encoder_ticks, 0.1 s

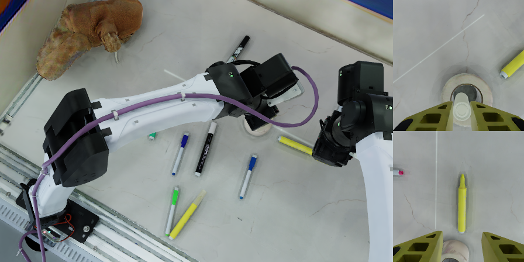R joints 22 122 116 -78 10 108, 417 -174 132, 15 -12 -98, -99 -8 -14, 34. L joints -36 126 108 -42 1 1, 443 -19 96, 39 -30 -87, -60 -80 1, 13. Camera 148 2 758, 24 13 -96, 48 -88 0
2296,3434,3372,1157,2162,3273,34,1638,3480,3276,1574,2059,2063,13

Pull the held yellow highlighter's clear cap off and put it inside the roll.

2296,3434,3372,1157,2163,3273,34,1638,3511,3275,1572,2055,2064,0
